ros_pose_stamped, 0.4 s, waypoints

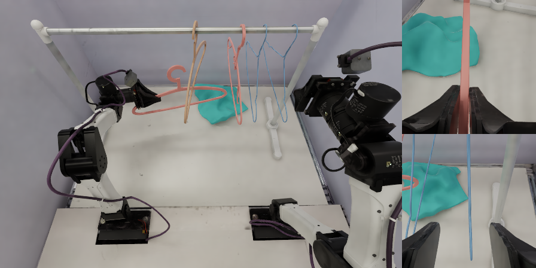R 256 -288 474, 98 1 -18, 1 -100 0, 44. L 443 177 245, 22 -98 -1, -98 -22 2, 6. Camera -105 14 851, 52 -2 -86, -2 -100 2
right_pose: {position: {x: 0.2559, y: -0.2880, z: 0.4735}, orientation: {x: -0.770, y: -0.003, z: -0.638, w: 0.005}}
right_gripper: {position: 0.0441}
left_pose: {position: {x: 0.4434, y: 0.1775, z: 0.2449}, orientation: {x: 0.559, y: -0.440, z: 0.544, w: 0.445}}
left_gripper: {position: 0.0064}

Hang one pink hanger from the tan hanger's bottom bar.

right_pose: {position: {x: 0.2558, y: -0.2880, z: 0.4737}, orientation: {x: -0.770, y: -0.003, z: -0.639, w: 0.004}}
left_pose: {position: {x: 0.4498, y: 0.1637, z: 0.2468}, orientation: {x: 0.557, y: -0.440, z: 0.541, w: 0.452}}
left_gripper: {position: 0.0000}
